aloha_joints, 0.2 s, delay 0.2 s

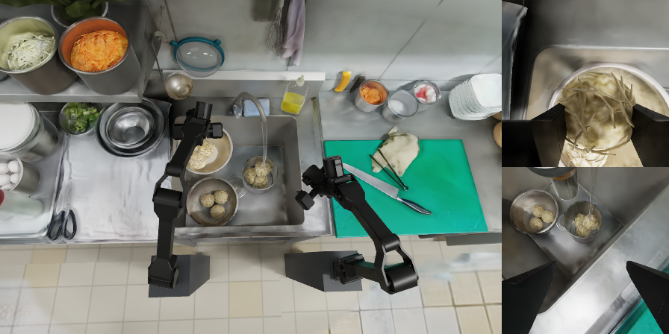R joints 14 85 51 -32 -14 -28, 309 -188 384, 32 33 -89, 71 -70 -1, 86. L joints -13 139 111 -39 -15 -14, 552 229 318, 43 17 -89, 10 -99 -14, 51. Camera 57 77 1403, 30 -6 -95, -2 -100 5
[-0.226, 2.431, 1.939, -0.674, -0.262, -0.240, 0.60, 0.248, 1.492, 0.891, -0.552, -0.248, -0.487, 1.00]

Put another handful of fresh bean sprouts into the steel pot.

[-0.227, 2.424, 1.946, -0.686, -0.265, -0.244, 0.58, 0.248, 1.492, 0.891, -0.552, -0.248, -0.487, 1.00]
